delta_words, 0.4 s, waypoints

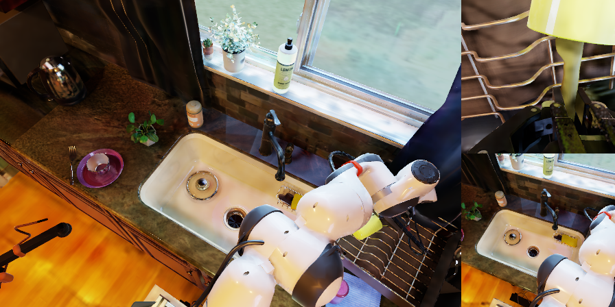R 543 982 416, 15 98 14, -64 -1 77, 19. Camera 1074, 0 84 55, 100 0 0

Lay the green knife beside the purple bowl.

R left 7 up 41 near 7 tipaway 7 cw 3 tipright 9 close 19
